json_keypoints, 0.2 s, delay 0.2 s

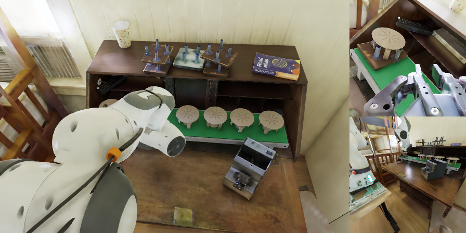R 624 -61 230, 81 42 -40, 56 -75 34, 26. Camera -18 -202 947, 64 -1 -77, -6 -100 -4
{"arm": {"points": [526.1, -112.2, 277.5, 610.9, -44.2, 221.8, 636.5, -78.6, 237.5]}}

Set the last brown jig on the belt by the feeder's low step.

{"arm": {"points": [550.7, -90.0, 202.7, 630.7, -5.4, 165.5, 658.6, -42.1, 171.0]}}
